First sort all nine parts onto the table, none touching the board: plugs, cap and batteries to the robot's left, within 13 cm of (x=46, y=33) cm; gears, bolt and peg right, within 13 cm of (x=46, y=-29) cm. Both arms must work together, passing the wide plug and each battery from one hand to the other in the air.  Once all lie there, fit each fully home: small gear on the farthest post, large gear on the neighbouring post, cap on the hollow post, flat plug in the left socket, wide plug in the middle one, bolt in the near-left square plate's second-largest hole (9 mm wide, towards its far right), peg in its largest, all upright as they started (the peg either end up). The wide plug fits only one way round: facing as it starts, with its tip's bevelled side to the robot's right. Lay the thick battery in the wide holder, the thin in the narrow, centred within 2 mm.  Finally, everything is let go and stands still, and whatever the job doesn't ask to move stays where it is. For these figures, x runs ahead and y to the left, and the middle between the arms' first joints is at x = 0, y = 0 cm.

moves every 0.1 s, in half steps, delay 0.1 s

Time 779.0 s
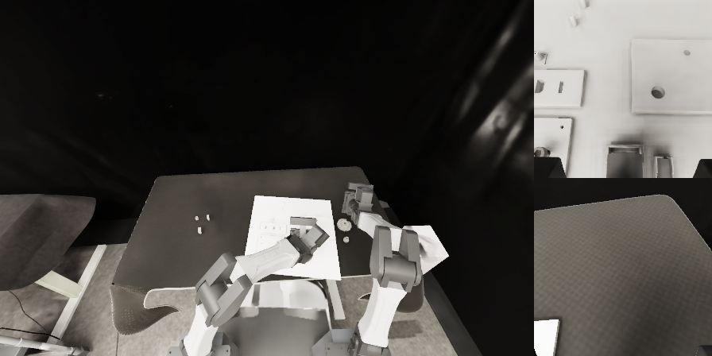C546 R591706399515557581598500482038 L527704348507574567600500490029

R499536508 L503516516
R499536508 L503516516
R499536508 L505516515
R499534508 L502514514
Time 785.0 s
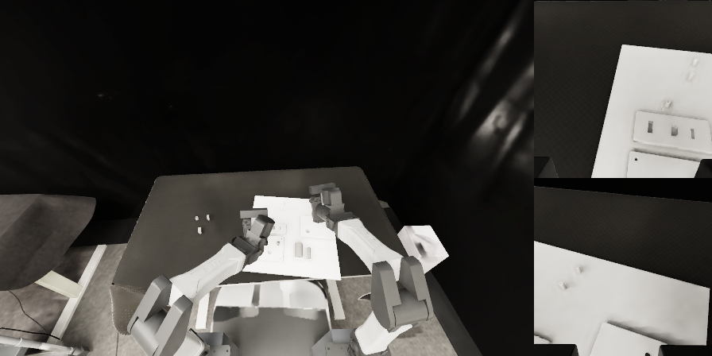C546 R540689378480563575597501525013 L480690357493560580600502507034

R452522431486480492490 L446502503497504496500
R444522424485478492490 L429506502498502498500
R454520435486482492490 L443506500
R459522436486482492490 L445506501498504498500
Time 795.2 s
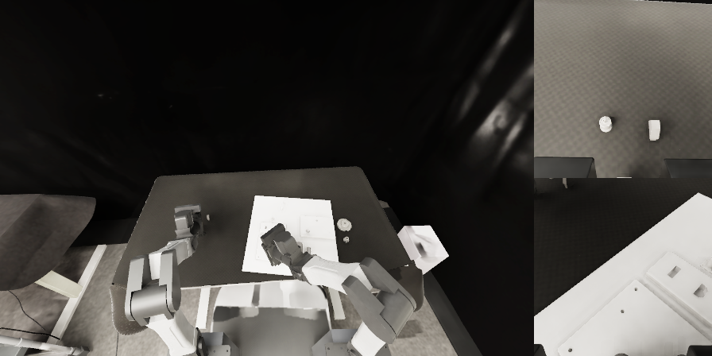C546 R497711347449560562577500564032 L419707377488557581599501515010

R490432512505500505500 L527420489496502501490
R490414512507500505500 L552432485494504501490
R490400512507500507500 L576446481490506502490
R490412512507500505500 L563472475488504500490
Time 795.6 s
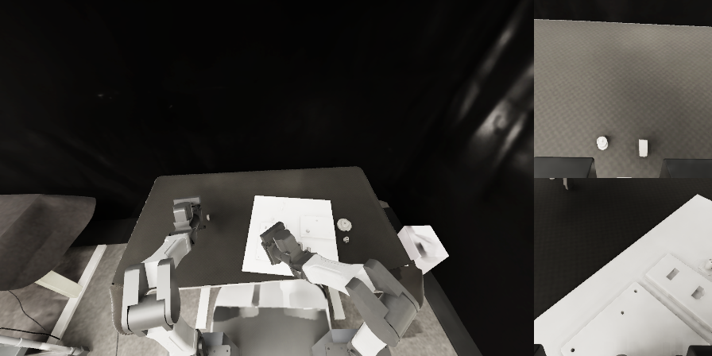C546 R497707348449560562577500564032 L422696378488555583599502513010

R497422509505500505500 L563482475486500500490
R509432505502502502500 L565486475488498500490
R514434502502504502500 L571480478488498500490
R523430506505508503506 L588478481490500500490
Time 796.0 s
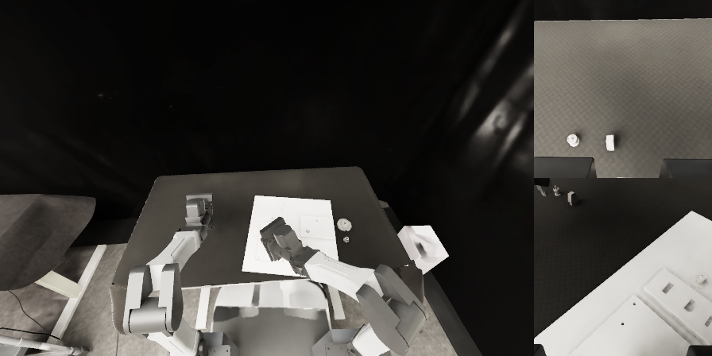C546 R497700347449560562577500564032 L436694378491559580600506506010

R534430510507512505506 L586476483492500501490
R545436513507516505500 L582482482492498501490
R537448512505514505500 L555492480490496502490
R550462506503516504500 L554498481488494502490
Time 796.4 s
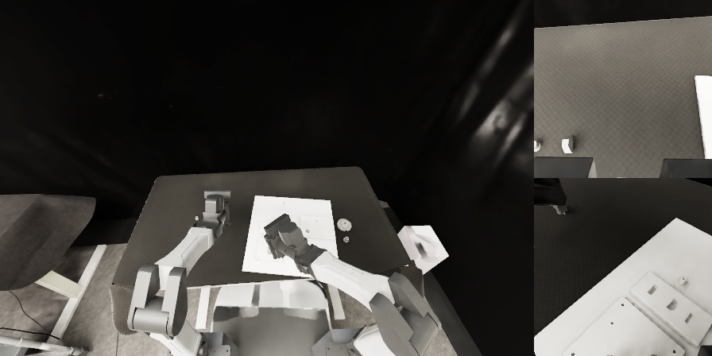C546 R501694349451557565580499560038 L450690378494559580600507502010

R565474501500520502500 L560506482486496502490
R581480498500524502500 L574512481484498503490
R566482497500520502500 L561518479486498502490
R568484496500522502500 L559520478484496503490
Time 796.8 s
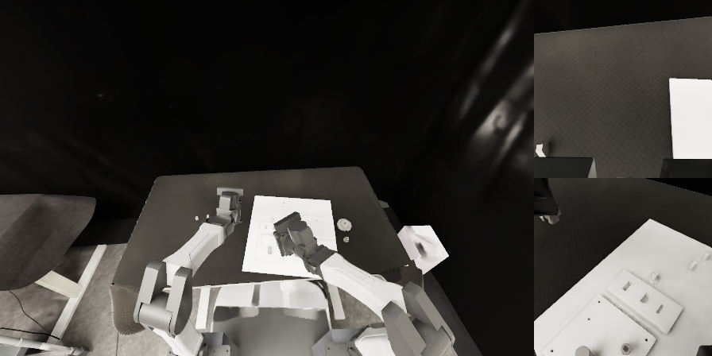C546 R510692350456556570585499553038 L461688379495560580600509499010

R577486497500524502500 L557520480485496505490
R595488498502530502500 L570518484485496505490
R575486499502524502500 L559516480489498504490
R573484498502524502500 L555520478487498504490
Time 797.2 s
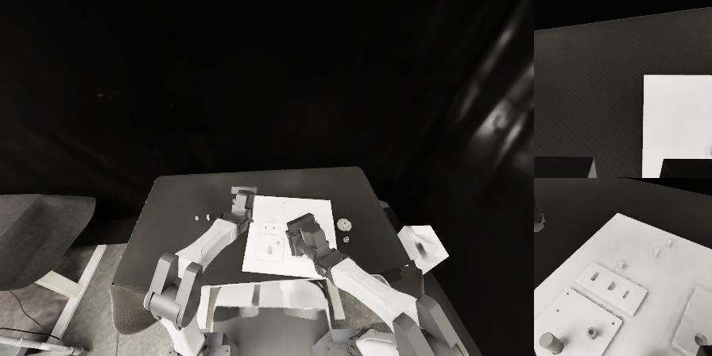C546 R524693350466556576591499541038 L475689379497562578599511495010

R577484499503524504500 L549524479487496506490
R593486496503528504500 L560524484487498506490
R575486497503524504500 L550524481489498504490
R568488496502522502500 L549524479489498504490
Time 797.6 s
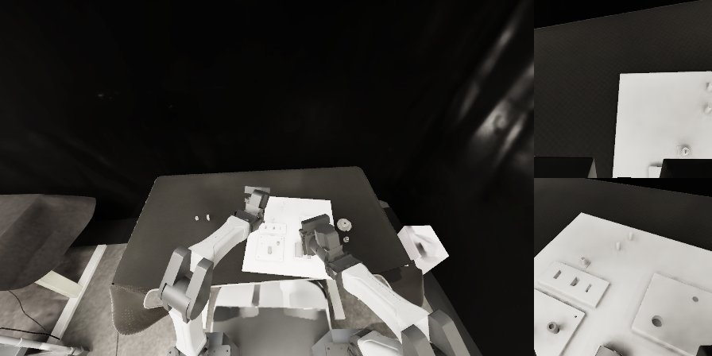C546 R534692351475554580595499530038 L483690379497564577599513493010

R572490496502524502500 L544524482489496506490
R588492495502528502500 L552526485489496506490
R570488496503522504500 L541524481489498506490
R568490496505520503500 L535528478489498504490
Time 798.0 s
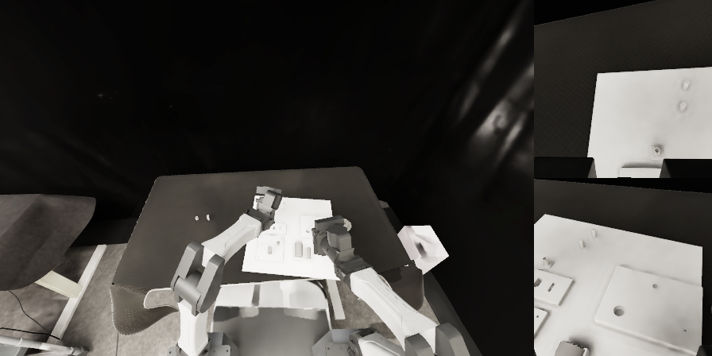C546 R546693351485554583598499518038 L493692379497565576599515491010

R571496498505520503500 L527530479489496506490
R579498499505522503500 L528530485489496506490
R578498503509522503500 L530534483491498506490
R570496508513520502500 L527536481490498504490
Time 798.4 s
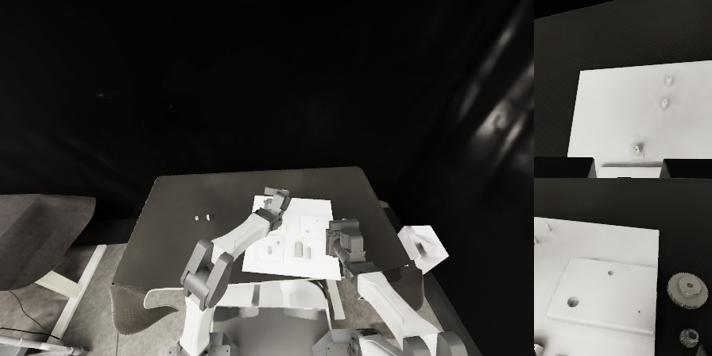C546 R560697350498556583600499503038 L499695379497567575598516490010

R557492513514514502500 L517532481490496504490
R549494516514510502500 L510528486492496503490
R540496520514506502500 L504526485494496503490
R533502517512504500500 L500524486494496503490
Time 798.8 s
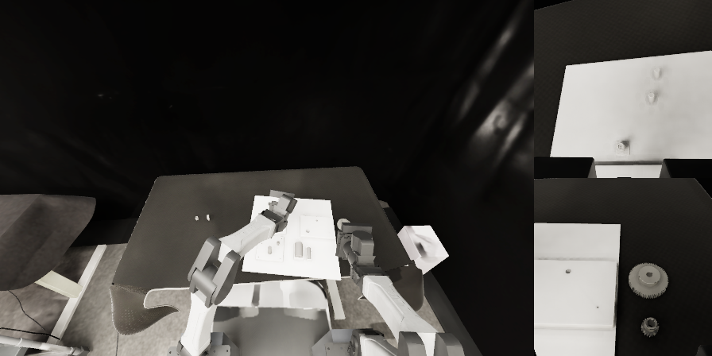C546 R572700350509554583599499489038 L502699379497568573598517489010

R521498515510502500500 L500522486494496501490
R515494516510500498500 L500526486494496501490
R513490518512498498500 L502526486496496501490
R515492516510498498500 L502528487
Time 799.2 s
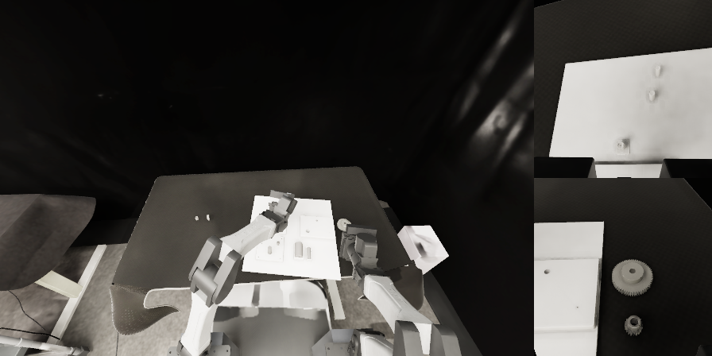C546 R576703350512554583599499486038 L502700378496568573598518489010

R515494514508498499500 L500528488
R509492515508498501500 L502528487
R508492513508498501500 L500530488
R508494511508498499500 L500534486
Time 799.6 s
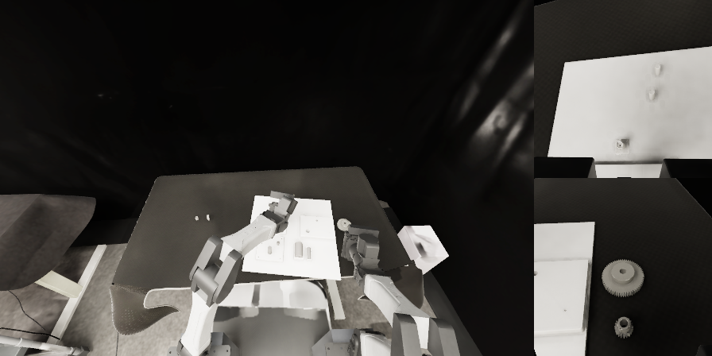C546 R578704350514553583599499483038 L502701379496568573598518489010

R506492511508496499500 L500536486
R502488512508496499500 L500536486
R500484512508496499500 L500530486
R498484513508494499500 L500526486
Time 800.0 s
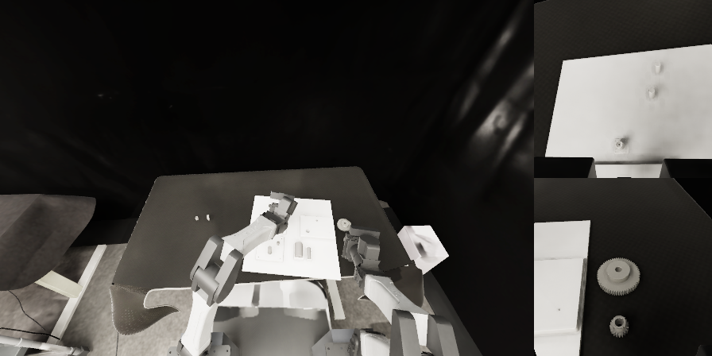C546 R579705350515553583598499482038 L502702379496568573598518489010

R498484511506494499500 L500524486
R498486511506494499500 L500524486
R499488508506496499500 L500520488
R499488508 L501512492
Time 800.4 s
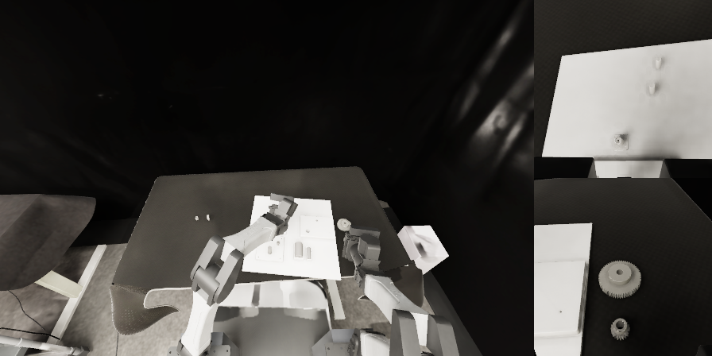C546 R579705351514552584599499483038 L502704377495569572598518490010

R499490506 L500504498
R499494504
R500496502
R500496502
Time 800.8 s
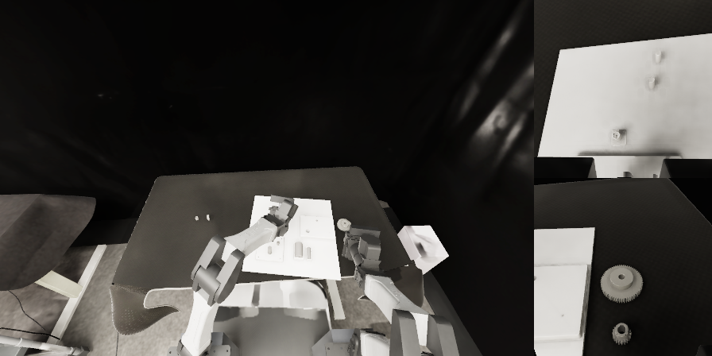C546 R579704351514550585599499485038 L503705377495569572598518490010

R500496502
R500496502
hold
R500496502
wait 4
R502490510504500499500 L502504500
R503484518508500499500 L502508500
R505484528508500499500 L502510500
R506486535508500499500 L502512498
R505492544506500499500 L499516496
R506496548 L499518496
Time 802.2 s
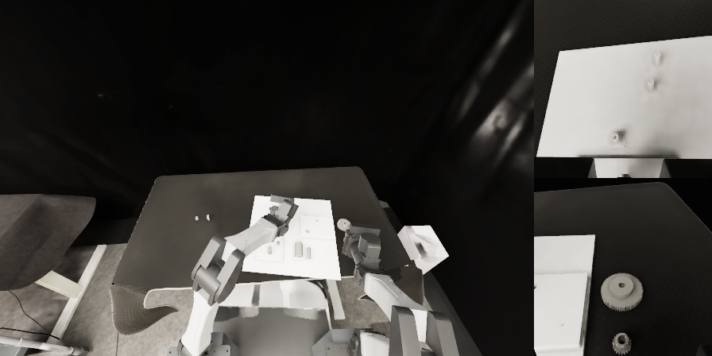C546 R579703354514548586599499485038 L503706377495569572598517490010

R506500550 L500516498
R506502548 L500514498
R505506542 L502512498
R504508534506500499500 L503512495
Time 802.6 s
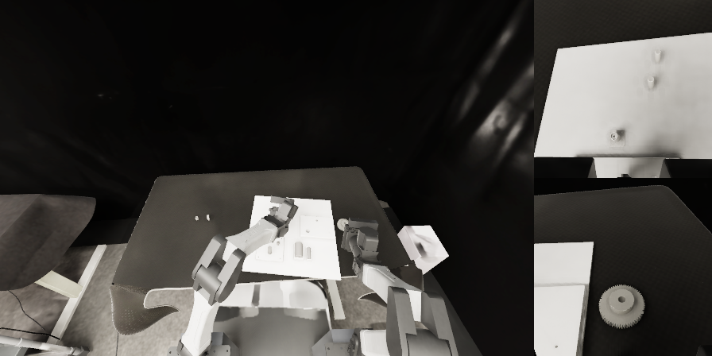C546 R580704361514548587599499485038 L503707377495569572598517490010

R502514524504500499500 L505512495
R501518518 L505512495
R502522512500500500500 L509512494
R501526506498500500500 L511512496
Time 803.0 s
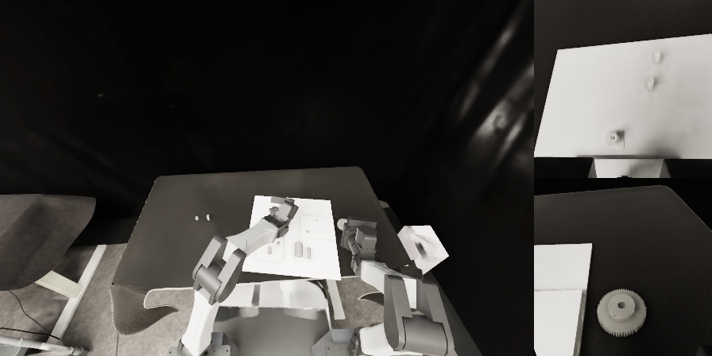C546 R580706363514547587599500485038 L503707377495568573598518491010

R500520502 L510512496
R498522500496500501500 L513512496
R497524496494500501500 L513512496
R497526496494500501500 L513512496
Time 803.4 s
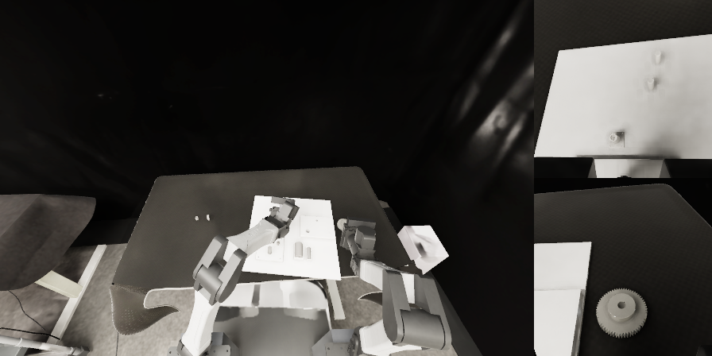C546 R580708364514547587599500485038 L503707377494568573598518491010

R499524494494500501500 L512512498494502499490
R499522494494500501500 L512512500494502499490
R499520494 L510512498494504499490
R497520494 L505512495494504499490
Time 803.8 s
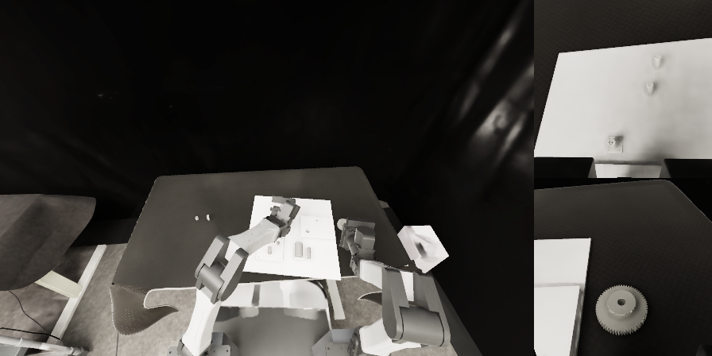C546 R580709364514548586599499485038 L504707379493567574598519492010

R497520494 L506510497494504499490
R497518494 L504512499494504499490
R497518494 L504508501493504497490
R499516494 L503504504495504497490
